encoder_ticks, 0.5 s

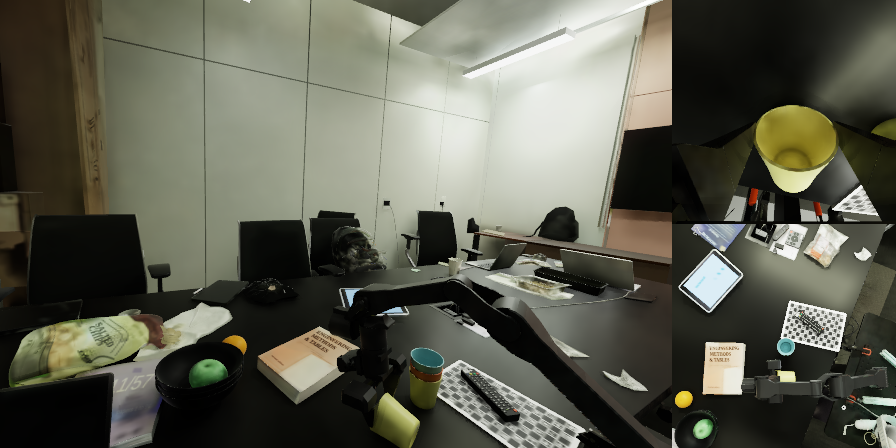R joints 26 143 120 -76 0 0, 394 191 50, -15 -8 -99, 44 -90 1, 73. Camera -30 534 518, 89 -44 -13, -44 -90 6
2344,3679,3411,1181,2051,2044,73

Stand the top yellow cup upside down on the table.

2344,3683,3402,1194,2051,2044,86
